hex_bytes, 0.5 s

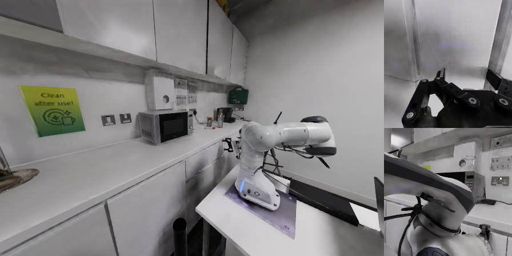R 328 449 1064, -70 32 64, -24 -95 21, 85. Camera 353, 0 24 97, 100 0 0

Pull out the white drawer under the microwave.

80382589D80080080008B
